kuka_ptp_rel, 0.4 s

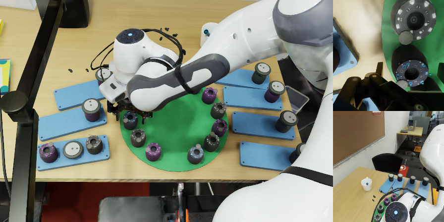R joints -28 74 47 -108 -76 134 -107, 483 226 36, -11 2 -99, -15 -99 0, 81. Camera -12 202 877, 53 -10 -84, -5 -100 9

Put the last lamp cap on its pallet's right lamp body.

PTP_REL {A1 0.46, A2 -5.03, A3 2.74, A4 -5.19, A5 0.90, A6 1.42, A7 20.28}
GRIP(81.8)
